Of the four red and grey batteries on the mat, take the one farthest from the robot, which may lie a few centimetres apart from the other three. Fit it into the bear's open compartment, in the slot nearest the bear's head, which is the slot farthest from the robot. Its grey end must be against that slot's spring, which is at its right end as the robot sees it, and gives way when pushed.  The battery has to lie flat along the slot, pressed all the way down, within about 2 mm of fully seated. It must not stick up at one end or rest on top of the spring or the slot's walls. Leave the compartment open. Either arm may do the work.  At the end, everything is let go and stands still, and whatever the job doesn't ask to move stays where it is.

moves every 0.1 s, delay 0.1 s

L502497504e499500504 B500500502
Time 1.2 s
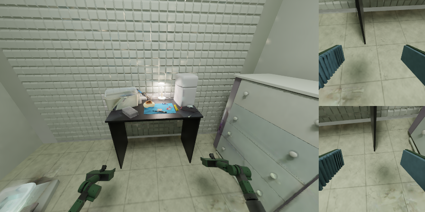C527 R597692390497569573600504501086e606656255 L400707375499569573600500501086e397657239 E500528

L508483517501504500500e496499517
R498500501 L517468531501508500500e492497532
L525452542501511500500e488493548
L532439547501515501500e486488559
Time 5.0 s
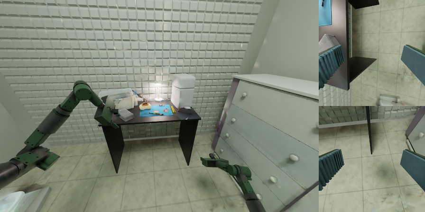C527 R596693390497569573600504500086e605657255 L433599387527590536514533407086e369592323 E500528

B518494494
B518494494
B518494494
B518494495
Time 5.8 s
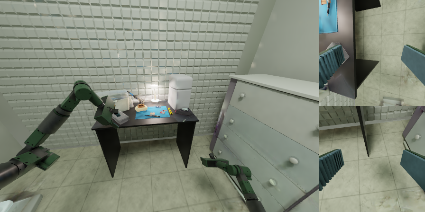C527 R600693390498569573600504500086e607657254 L437599388527590535513533407086e372592325 E500528

B518494494
B518494494
B518493495
B518493495
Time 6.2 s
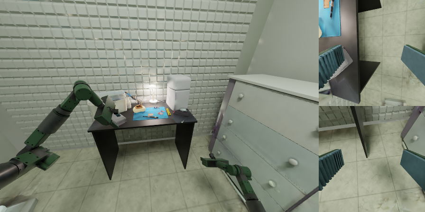C527 R601696395497569573600504501086e610660260 L438601392526590536514533407086e374595328 E500528

B518493494
B517494494
B517494494
B517494494
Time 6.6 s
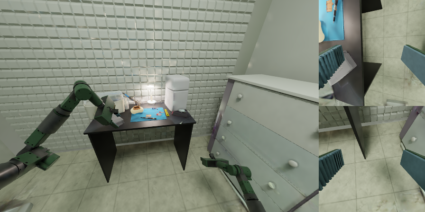C527 R600695390497569573600504501086e608659255 L436601387526590536514533407086e372594323 E500528

B518494495
B518494495
B518494494
B518494494
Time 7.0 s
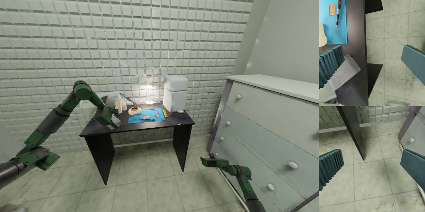C528 R601696390497569573600504500086e609660255 L437602387527590536514533407086e373595323 E500528

B517494494
B517494494
B517494495
B518494495
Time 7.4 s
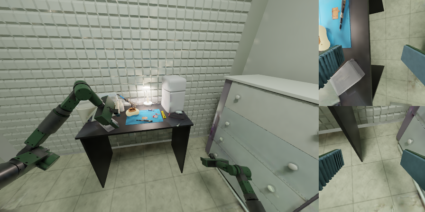C527 R599690397497569573600504501086e608654262 L436596394526590536514533407086e372589330 E500528

B518494494
B518494494
B518494494
B517494494
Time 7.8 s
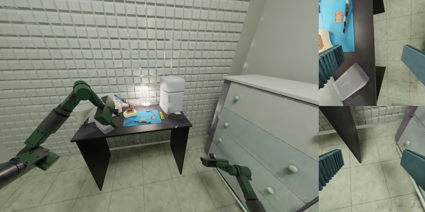C527 R598693390497569573600504500086e606657255 L435599388527590536514533407086e370592325 E500528

B517494495
B517494495
B518494495
B518493494
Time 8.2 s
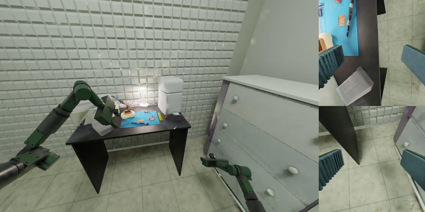C526 R599690396496569573600504502086e610654261 L435596390526590536516533407086e372589325 E500528

B518493494
B518493494
B518494494
B517494495
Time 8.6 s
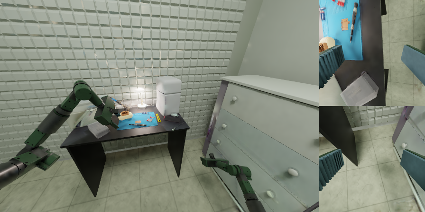C527 R598691389497569573600504500086e606656254 L435597387527590535513533407086e370590324 E500528

B517494495
B517494494
B518494494
B518494494
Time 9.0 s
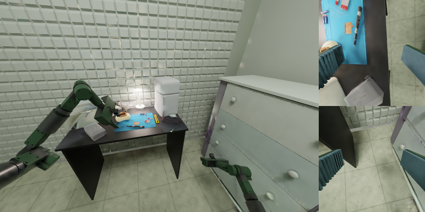C527 R595694388497569573600504501086e604659253 L431600385526590536514533407086e367593321 E500528

B518494494
B518494495
B517494495
B517494494
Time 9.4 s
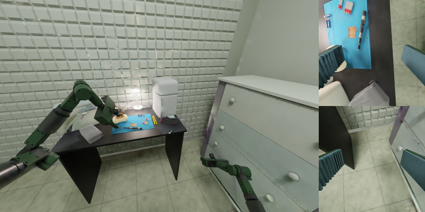C527 R597694389497569573600504500086e605658254 L434600387527590536514533407086e369593323 E500528

B517494494
B518494494
B518494495
B518494495
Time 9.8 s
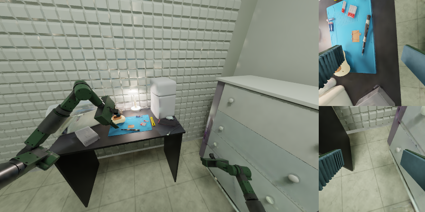C527 R600691388497569573600504500086e608655252 L437597385527590536514533407086e372590321 E500528

B518494495
B518494494
B518494494
B517494494
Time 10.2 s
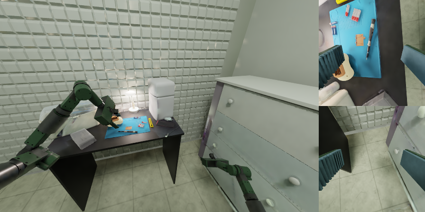C527 R599693395496569573600504502086e609657259 L435599390526590536515533407086e372592325 E500528

B517494494
B517494495
B518494495
B518494494
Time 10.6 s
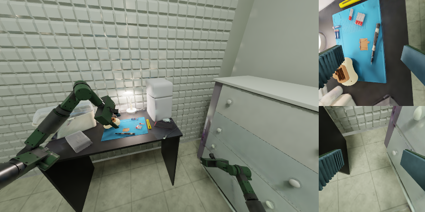C528 R600695388497569573600504501086e609659253 L436601385526590536515533407086e372594321 E500528

B518493494
B518493494
B518494494
B518494495
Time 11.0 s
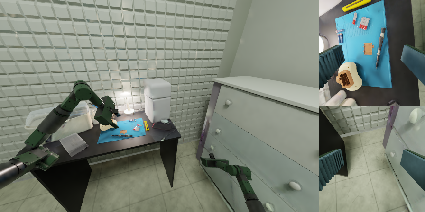C527 R604691392495569573600504503086e616655257 L441597386526590536516533407086e378590320 E500528

B518494495
B517494495
B517494494
B517494494
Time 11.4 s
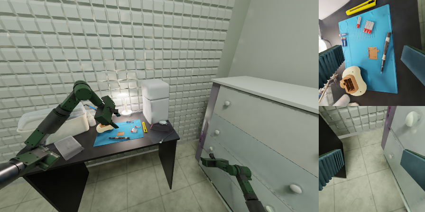C526 R598691390497569573600504501086e606655255 L434597387526590536514533407086e370590323 E500528

B518494494
B518494494
B518494494
B513495496
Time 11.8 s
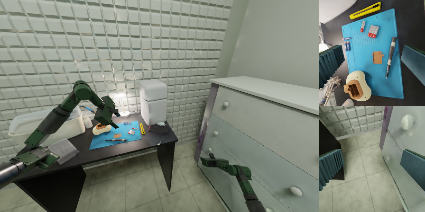C527 R599688393497569573600504500086e608652258 L436594390526590536514533407086e371587326 E500528

B508497498
hold
hold
hold
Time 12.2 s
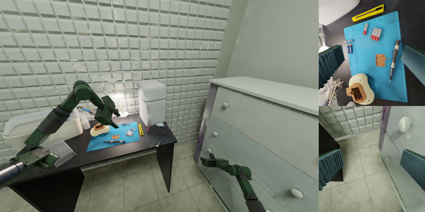C527 R598693391497569573600504501086e607657255 L435599388526590536514533407086e371592324 E500528

hold
L500501502e502500501
L502503509499500501500e507499503
L505507517497501502500e514496507
L507511522496501503500e520495510
L509514526496502504500e525494511
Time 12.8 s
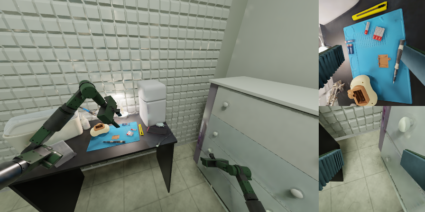C527 R598693391497569573600504501086e607657255 L435601393524591533513530406086e375591326 E500528

L511517527495503505500e530492512
L512520526493503505500e533490512
L512523523492504506500e536488512
L512525519492505507500e537487511
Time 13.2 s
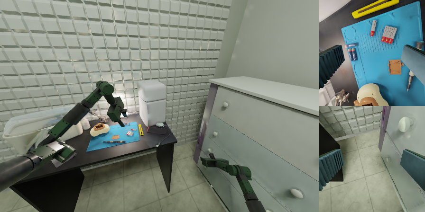C527 R598693391497569573600504501086e607657255 L439610404518596523506522403086e388587331 E500528

L512525514492505508500e537486509
L511523509493505508500e535485507
L509521505493506508500e532486505
L507519502493505507500e530487504
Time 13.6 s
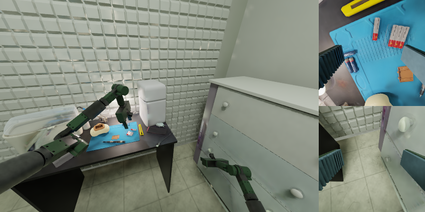C527 R598693391497569573600504501086e607657255 L443621409508599510496510401086e402582334 E500528

L506515500494504506500e525489502
L504510498496504504500e518492501
L503505498498502502500e509496500
L501502500e504498500
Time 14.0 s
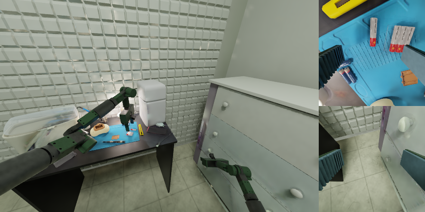C527 R598693391497569573600504501086e607657255 L445627409501600502489502401086e411578335 E500528

hold
hold
hold
hold
L501502500499502500460
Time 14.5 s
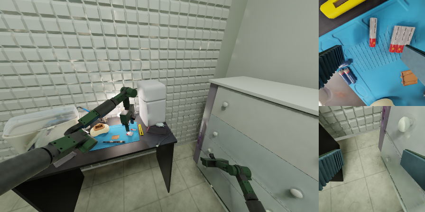C527 R598693391497569573600504501086e607657255 L445627409500600501489501401086e412577336 E500528

L502503500498504500460
L501504500498503500460
L501505500499501500470
L500506500500500500484
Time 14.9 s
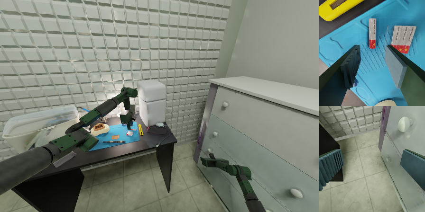C527 R598693391497569573600504501086e607657255 L446628409500600499485499401031e414576336 E500528

L500504500500500500495e505508498
L500504500e506507498
L501505500
L500505500
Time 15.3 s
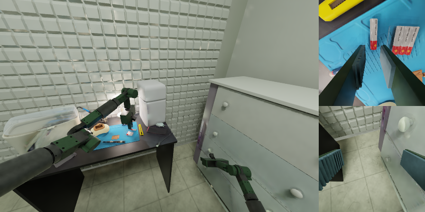C527 R598693391497569573600504501086e607657255 L446630410500600499485500401022e416577335 E500528

L500505500
L500503500
L500503500
L500505500
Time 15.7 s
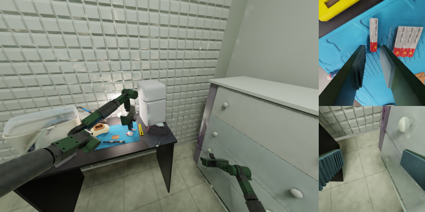C527 R598693391497569573600504501086e607657255 L446631410500600499485499401022e416578335 E500528

L499505500e504508498
L500504499e504508498
L501505499
L500505500
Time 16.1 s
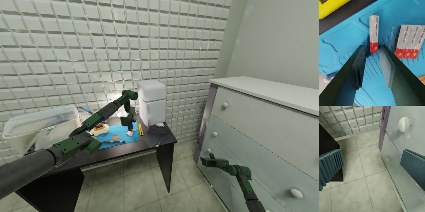C527 R598693391497569573600504501086e607657255 L445633410500600499485499401022e417580335 E500528

L500503500
hold
hold
hold
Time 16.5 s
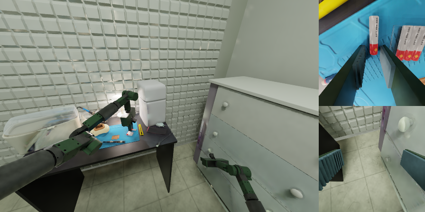C527 R598693391497569573600504501086e607657255 L446634410500600499485499401022e417580335 E500528

hold
L500500500500500500478
L500500500500500500478
L500500500500500500491
L500500500500500500491
